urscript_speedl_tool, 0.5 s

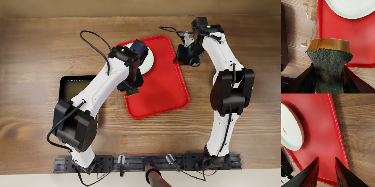R 173 817 413, -39 92 0, 92 38 -7, 30. L -42 759 272, 1 100 0, 95 -1 32, 45. Camera 894, 0 95 30, 100 0 0

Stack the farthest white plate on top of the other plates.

speedl(in_tool([0.035, -0.082, 0.053, -0.01, -0.03, -0.13]), a=5) # right
rq_move(171) # right
speedl(in_tool([0.000, 0.000, 0.000, 0.00, 0.00, 0.00]), a=5) # left
rq_move(143) # left
